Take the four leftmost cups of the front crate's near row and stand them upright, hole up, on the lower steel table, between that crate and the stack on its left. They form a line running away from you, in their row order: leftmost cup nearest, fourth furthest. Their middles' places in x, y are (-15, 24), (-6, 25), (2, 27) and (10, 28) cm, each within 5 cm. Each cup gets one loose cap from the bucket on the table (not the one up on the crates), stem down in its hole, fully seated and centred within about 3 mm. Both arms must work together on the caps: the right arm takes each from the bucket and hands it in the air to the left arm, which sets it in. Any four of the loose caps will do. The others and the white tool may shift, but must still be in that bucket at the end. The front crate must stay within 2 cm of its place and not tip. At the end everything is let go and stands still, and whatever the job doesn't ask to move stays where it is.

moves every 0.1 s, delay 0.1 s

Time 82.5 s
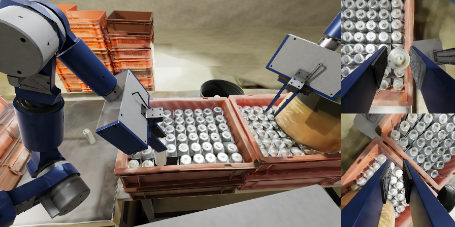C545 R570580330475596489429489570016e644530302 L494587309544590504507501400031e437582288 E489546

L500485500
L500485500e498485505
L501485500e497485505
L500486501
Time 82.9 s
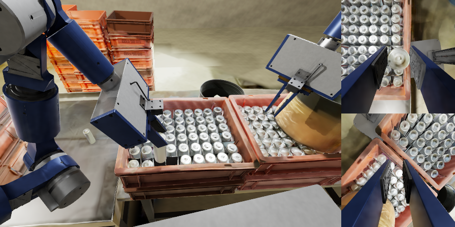C545 R570580330475596489429489570016e644530302 L494581308544590503506501400031e438577290 E488546

L500491500
L500496500
hold
hold
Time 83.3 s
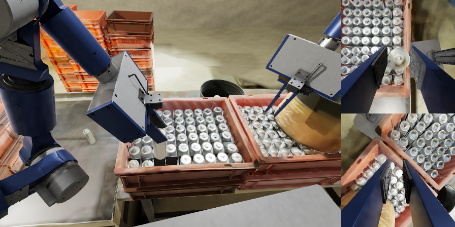C545 R570580330475596489429489570016e644530302 L494578309544590504507501400031e437573291 E488546

hold
L488497512499493499500e492499503
L456490541497474496500e472498509
L417480568496453492500e450496514
L391471572497444489500e439492513
L393467555498449488500e444489509
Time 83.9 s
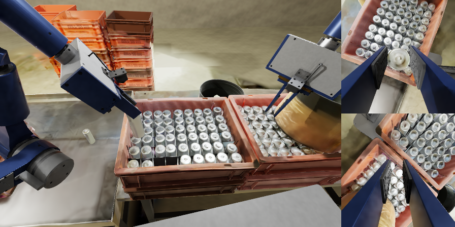C545 R570580330475596489429489570016e644530302 L470572328546586521552493415031e425572294 E488546

L423474532500466490500e461490504
L469489511501487496500e484496501
L494498502
hold
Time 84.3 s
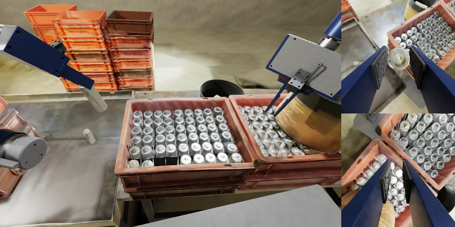C545 R570580330475596489429489570016e644530302 L443564341542582539581485444031e410570296 E488546

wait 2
L499504504499499499500e498503499
L495517514499498498500e492514497
L488537527498497497500e485529493
L478557537497495497500e479541488
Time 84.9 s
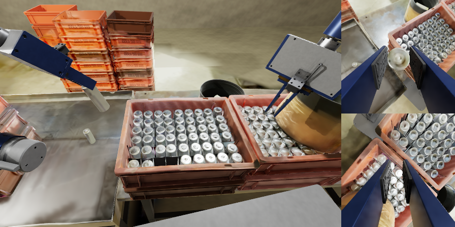C545 R570580330475596489429489570016e644530302 L443569345544581539581483445031e408575295 E488546

L467577542497492498500e474550481
L457594540497491500500e472555473
L446608533498491504500e471555466
L438616521498492508500e472553460
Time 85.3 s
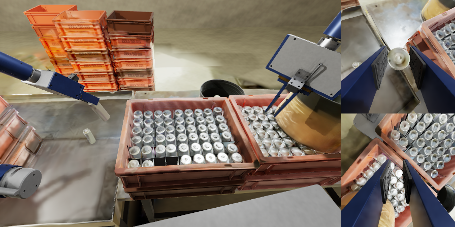C545 R570580330475596489429489570016e644530302 L428603362541581542587480454031e397594286 E488546

L435616506498494511500e474546457
L436607494498497512500e477538457
L443592486497499512500e481529462
L456569483498499510500e486520469
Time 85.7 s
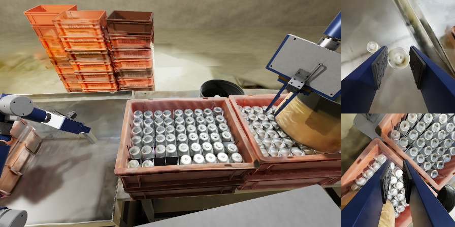C545 R570580330475596489429489570016e644530302 L401649365524588542591494460031e387613270 E488546

L475540487499500506500e492512480
L490515495e497504493
L498503499
hold
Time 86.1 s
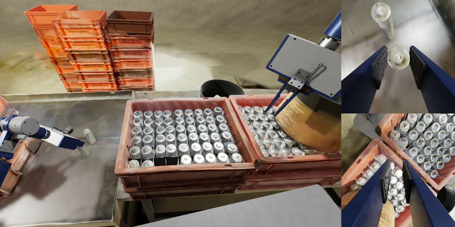C545 R570580330475596489429489570016e644530302 L392664361517590541592500461031e383618262 E488546

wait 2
L500501500
L500503500
L500504500
L500505500
L500505499
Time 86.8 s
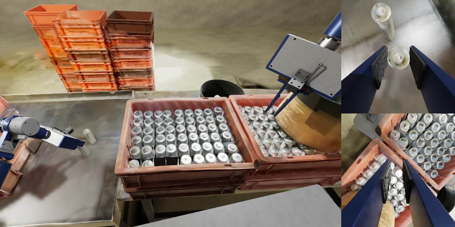C545 R570580330475596489429489570016e644530302 L392664361517589541592501460031e384618262 E488546

L500504500
L500503500
hold
hold
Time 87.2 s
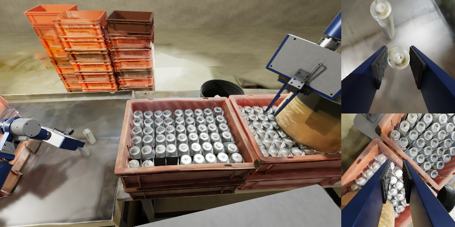C545 R570580330475596489429489570016e644530302 L391666361517589541592501461031e384618262 E488546

hold
hold
L500501500500500500514
L499500500500500500506
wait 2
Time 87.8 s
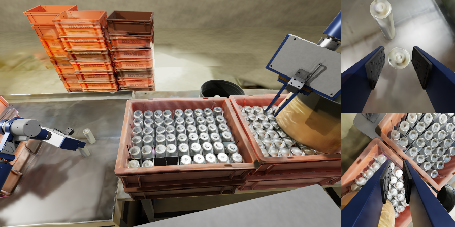C545 R570580330475596489429489570016e644530302 L391666361517589541592501460039e384618262 E488546

hold
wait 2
L500494500
L500488500
L500486501
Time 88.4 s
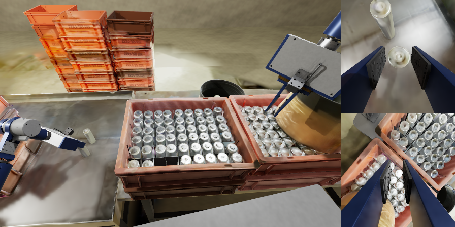C545 R570580330475596489429489570016e644530302 L391665361517590541592501460038e384618262 E488546

L500487501
L500493500
hold
hold
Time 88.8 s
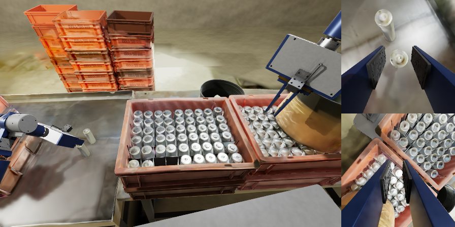C545 R570580330475596489429489570016e644530302 L391661361517590541592501460038e383617264 E488546

hold
L510491502500501498500e502496505
L537467505499506494500e506488517
L567436504499514489500e510477531
L590408494500521487500e515467540
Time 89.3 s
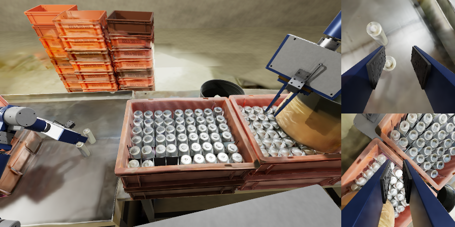C545 R570580330475596489429489570016e644530302 L402651362525589538589494454038e385613268 E488546

L596393476500528489500e519458543
L587392457500533494500e521450543
L569401444502534500500e521448538
L546422443503531505500e519452529
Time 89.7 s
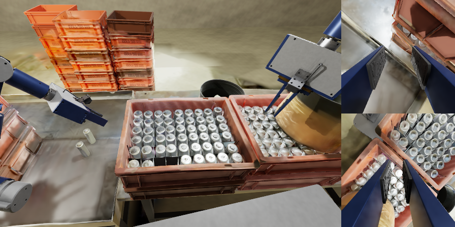C545 R570580330475596489429489570016e644530302 L439609348549584521561484422038e392596285 E488546

L526445452503525508500e516460520
L511468470503515506500e510475511
L504488488502505502500e503491504
L501498498
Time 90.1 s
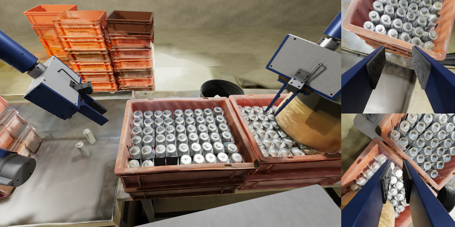C545 R570580330475596489429489570016e644530302 L451588331547588509535491407038e399581293 E488546

hold
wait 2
L509504497500502501500e505500501
L533512488500507504500e519502502
L560520477500512507500e535503502
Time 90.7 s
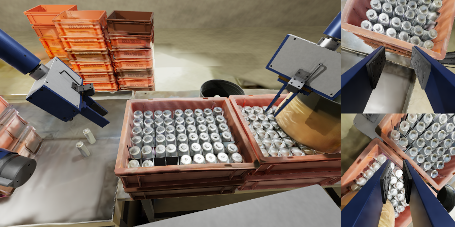C545 R570580330475596489429489570016e644530302 L453590330545589508533492406038e401581293 E488546

L574522466502515508500e545503501
L574520460504516507500e546503498
L563515461505515505500e540501496
L539508474503510503500e526500497
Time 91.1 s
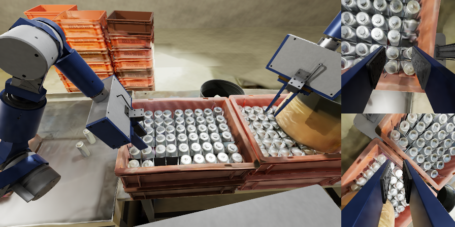C545 R570580330475596489429489570016e644530302 L483599315536593503512498401038e417583293 E488546

L516502489501504501500e511499499
L503500498
hold
hold
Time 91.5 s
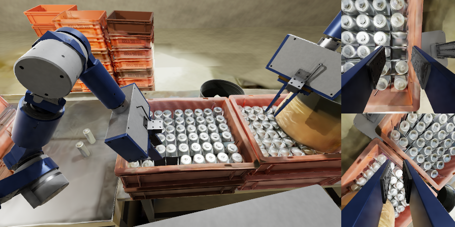C545 R570580330475596489429489570016e644530302 L490600310535593502506500400038e422584292 E488546

hold
L499513501e496509497
L499537499e489527491
L499541496e488530489
L499522497e493515494
L500504499
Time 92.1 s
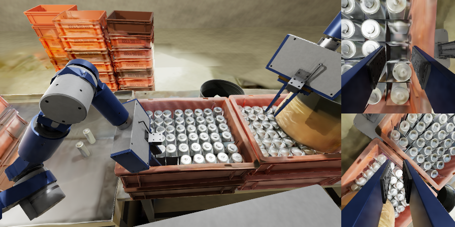C545 R570580330475596489429489570016e644530302 L490612310535594502506500400038e419591290 E488546

hold
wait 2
L501500499500500500495
L502499498500500500495
L503499497500501500495
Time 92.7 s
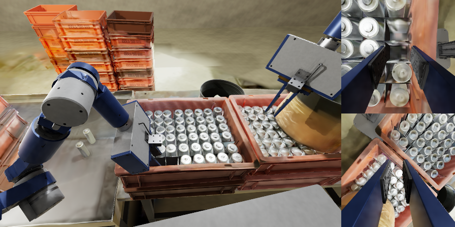C545 R570580330475596489429489570016e644530302 L490612309535594502506500400035e419592289 E488546

L502499498
L501501499e509506495
L500504500e509509494
L501505500
